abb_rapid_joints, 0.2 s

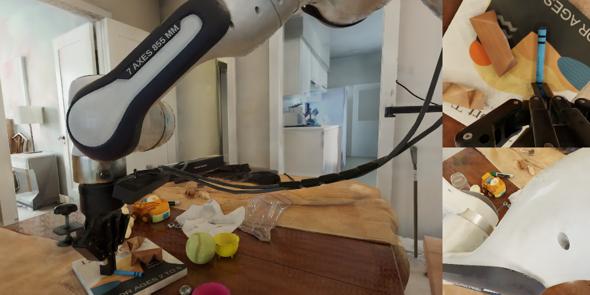R joints 33 48 -6 -84 6 133 0, 630 347 29, 0 1 -100, -45 90 1, 7. Camera 200 554 297, 60 -80 -11, -80 -60 -3
MoveAbsJ [33.3,48.1,-6.0,-84.2,5.8,132.5,-0.3], vmax, fine, tool0;
g_MoveTo 7.1;

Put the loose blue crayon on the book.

MoveAbsJ [33.6,48.2,-6.2,-83.8,5.1,132.0,0.3], vmax, fine, tool0;
g_MoveTo 0.0;
